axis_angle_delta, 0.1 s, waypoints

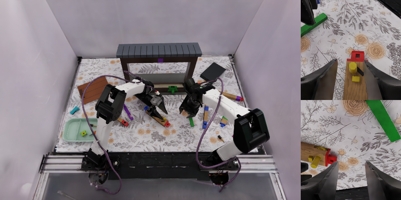R 248 -147 90, 20 8 -98, -52 -84 -18, 40. L 245 -33 79, -57 -78 -25, -80 60 -4, 39. Camera -179 23 949, 51 2 -86, 0 -100 -2

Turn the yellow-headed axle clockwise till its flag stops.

right position: 0.0 0.0 0.0; rotation: -0.35 -0.74 0.57 0.8; gripper: 4.0
left position: -0.4 7.0 2.5; rotation: 0.82 0.12 0.56 20.3; gripper: 3.9
